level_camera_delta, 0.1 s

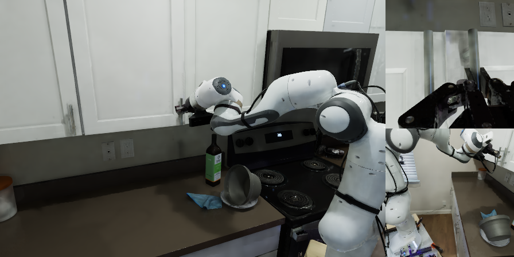R -55 276 1127, -47 46 75, -85 -1 -52, 13. Camera 794, 0 30 95, 100 0 0

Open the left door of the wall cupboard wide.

R513500429499503500487
